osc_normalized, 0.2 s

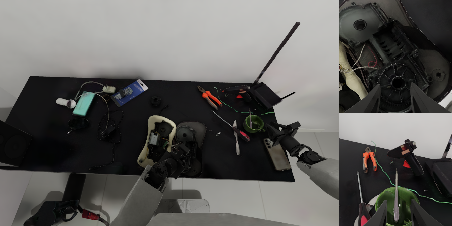R 489 -424 161, 90 33 -29, 34 -94 0, 27. L 339 13 107, 45 -44 -78, -70 -71 0, 37. Base. Camera 161 61 893, 47 0 -88, 0 -100 0

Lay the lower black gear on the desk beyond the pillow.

[0.000, 0.000, 0.000, 0.000, 0.000, 0.000, 0.39, -0.045, -0.021, -0.016, -0.012, 0.011, -0.004, 0.16, 0.000, 0.000, 0.000]
